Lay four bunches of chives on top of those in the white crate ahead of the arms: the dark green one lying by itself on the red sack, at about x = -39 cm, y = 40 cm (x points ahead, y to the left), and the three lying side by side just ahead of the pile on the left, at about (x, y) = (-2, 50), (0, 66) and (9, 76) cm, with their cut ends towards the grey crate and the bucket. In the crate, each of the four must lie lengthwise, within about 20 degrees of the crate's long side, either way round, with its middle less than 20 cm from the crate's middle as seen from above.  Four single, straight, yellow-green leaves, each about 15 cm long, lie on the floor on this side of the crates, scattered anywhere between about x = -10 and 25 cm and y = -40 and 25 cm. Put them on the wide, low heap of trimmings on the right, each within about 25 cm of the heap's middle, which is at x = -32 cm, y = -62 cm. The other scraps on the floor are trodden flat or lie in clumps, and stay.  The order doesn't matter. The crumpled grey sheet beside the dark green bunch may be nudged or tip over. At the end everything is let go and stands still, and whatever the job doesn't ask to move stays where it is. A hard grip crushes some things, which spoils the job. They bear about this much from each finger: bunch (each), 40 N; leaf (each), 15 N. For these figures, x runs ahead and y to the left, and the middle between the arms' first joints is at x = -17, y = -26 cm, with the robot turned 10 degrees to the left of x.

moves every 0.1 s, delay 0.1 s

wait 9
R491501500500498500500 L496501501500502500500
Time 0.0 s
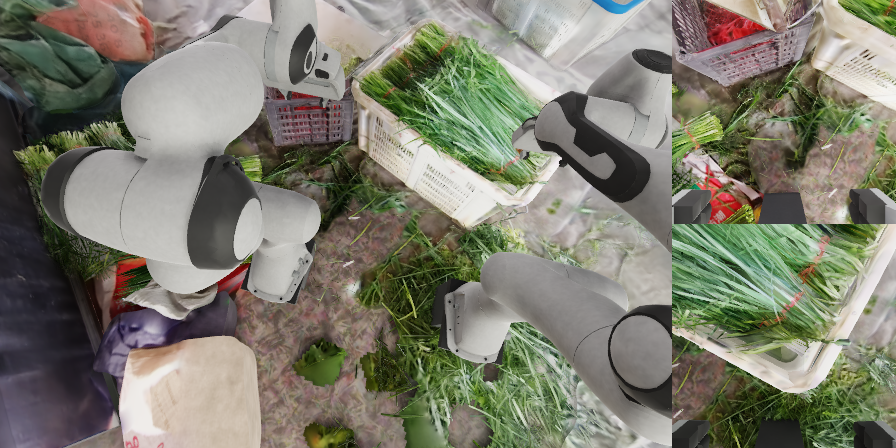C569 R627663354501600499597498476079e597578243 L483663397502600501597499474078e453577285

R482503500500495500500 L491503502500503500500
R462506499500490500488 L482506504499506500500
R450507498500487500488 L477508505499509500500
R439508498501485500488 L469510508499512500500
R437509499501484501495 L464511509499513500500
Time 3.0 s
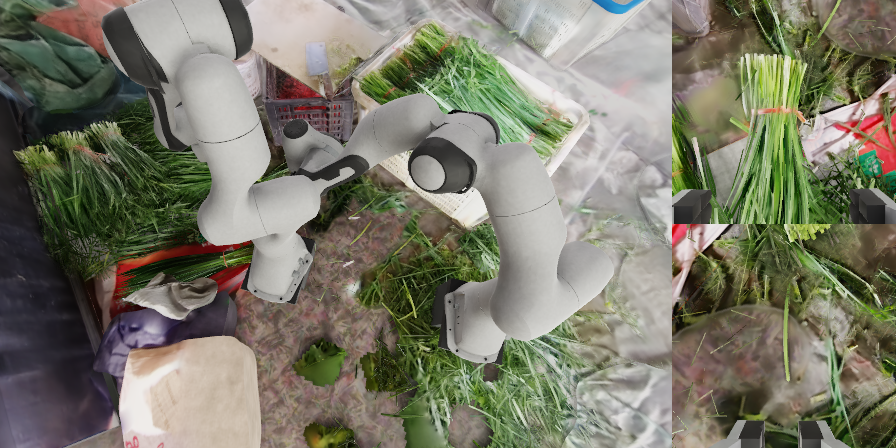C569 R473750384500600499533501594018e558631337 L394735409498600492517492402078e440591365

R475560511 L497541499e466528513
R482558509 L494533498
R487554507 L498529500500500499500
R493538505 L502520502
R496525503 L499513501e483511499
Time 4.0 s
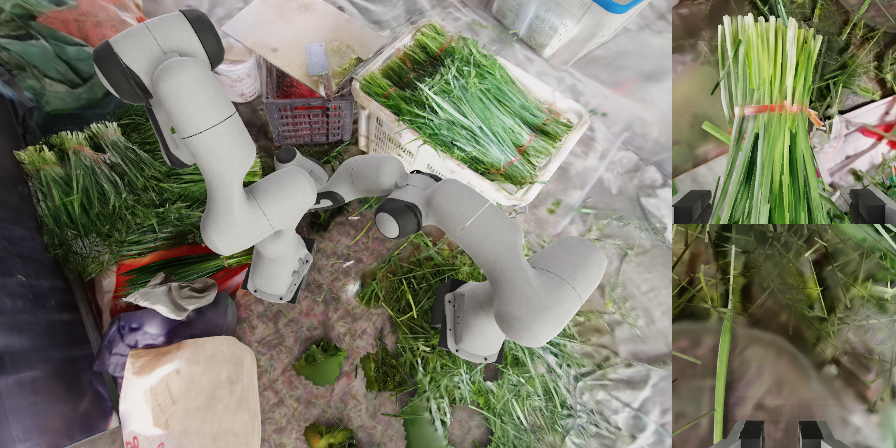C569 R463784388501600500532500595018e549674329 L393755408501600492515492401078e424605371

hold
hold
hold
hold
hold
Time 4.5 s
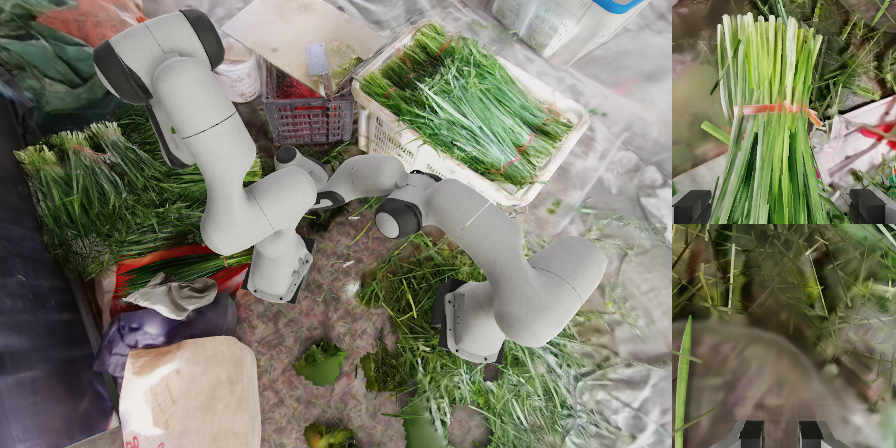C569 R464784388501600500532500595018e549673329 L393755408501600492515492401078e423606372

hold
R499498490500495502510 L500504501
R498496480501490504510 L499508502500499499500
R498495468502485506507 L496516503e485515502
R500497464502482507500 L494521503501499500500e482519502
R500505468500485507500 L494523501
R500510475500489506500 L498522500
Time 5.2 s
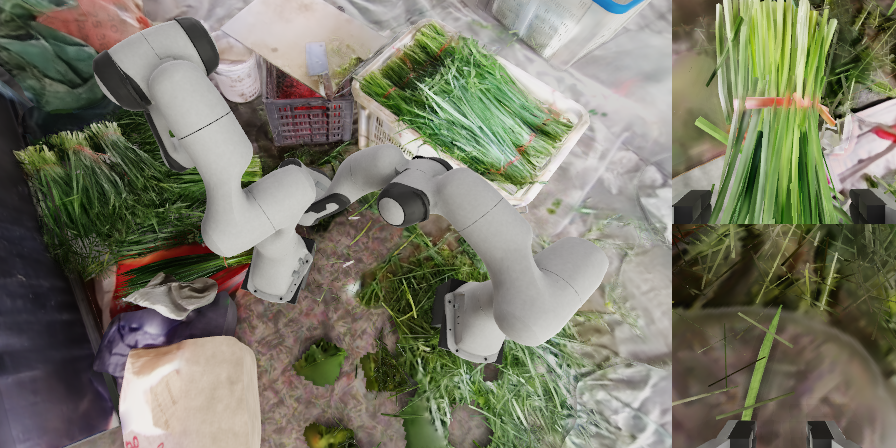C569 R462783373491600501507500600027e549662333 L391764409501600493517493402078e419612373

R499511490500494503500 L502519501
R498511497 L500517501e490516502
R498507501 L499515499e489514499
R498504501 L498514499
R498502499 L498512499
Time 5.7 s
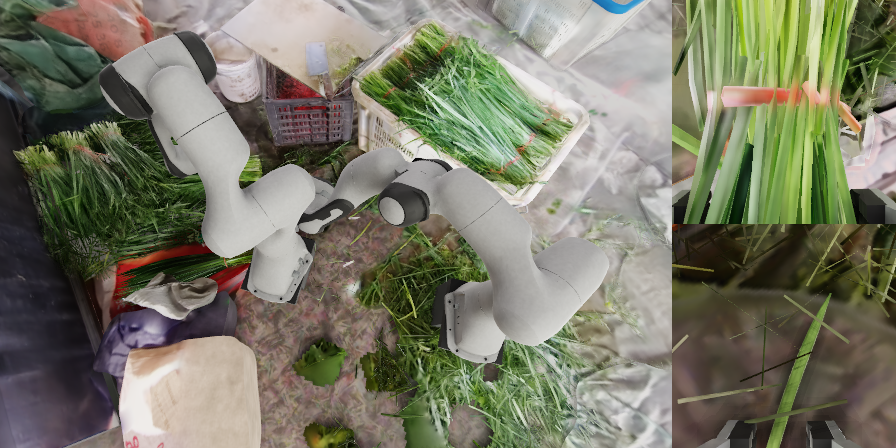C569 R463788371489599500502500600027e549664333 L391773408501600493517493402078e415620375

R498502500 L501512500
R498502499 L500510500
R498502499e496501496 L499509499
R498502499 L499505500500499500495
R498502499e499503499 L499502500500499500495e497502498
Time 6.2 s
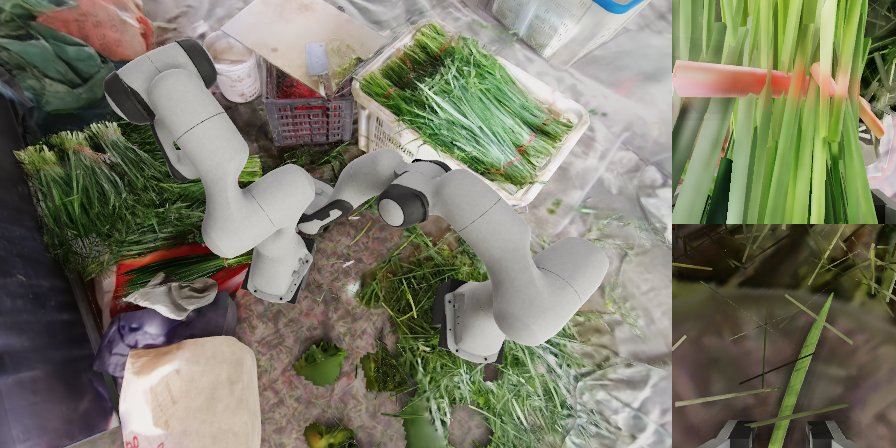C569 R463788371489599500502500600027e549664333 L392778408501600493517493402077e413625376

R499502500 L499499500500500500491
R499502500 L500499501500500500491
R499502500 L500499500500500500495
R499502500 L500499501500500500491
R499502500 L500499501500500500495
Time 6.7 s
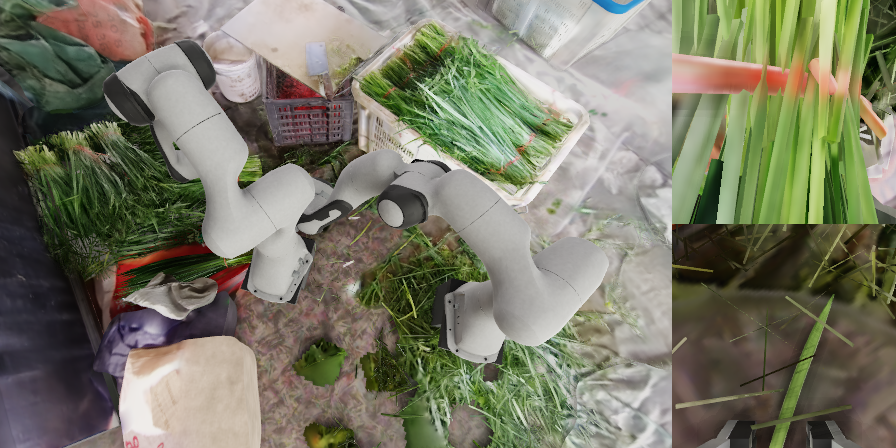C569 R462788371489599500502500600027e549664333 L392778408501600493517493402064e413625376

R499502500 L500499501500500500495
R499502500 L500499501500500500491
R499502500 L500499501500500500495
R499502500 L500499501500500500495
R499502500 L500500500500500500495
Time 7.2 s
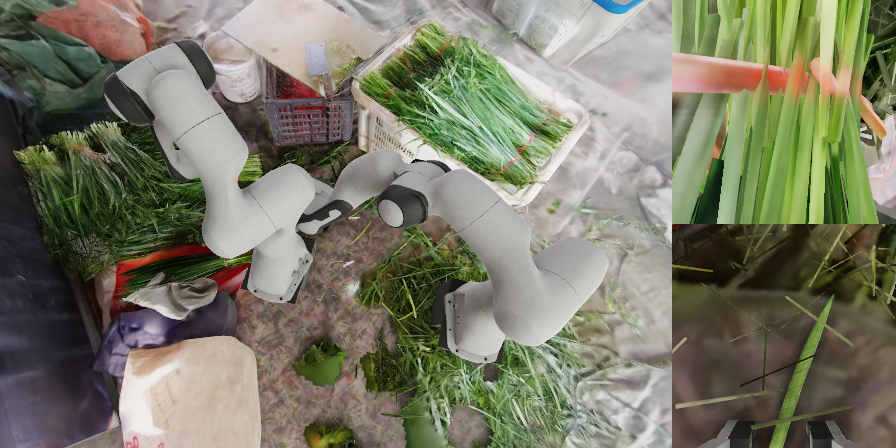C569 R462788371489599500502500600027e549664333 L392778408501600493517493402062e413625376

R499502500 L500500499500500500506
R499502500
R499502500
R499502500
R499501500
R499500500
R499500500500500500482
R499500500500500500482
R500500500500500500494
hold
